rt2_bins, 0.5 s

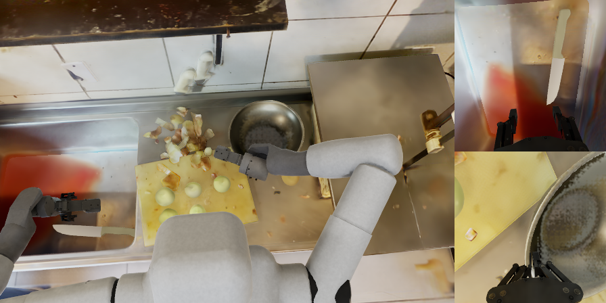R 389 -160 330, 31 -13 -94, 87 -36 34, 3. L 299 477 283, 20 0 -98, -98 0 -20, 55. Camera 12 -29 1476, 36 -2 -93, -6 -100 0

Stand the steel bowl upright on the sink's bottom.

0 122 134 157 128 129 138 255 138 101 144 126 125 101 60
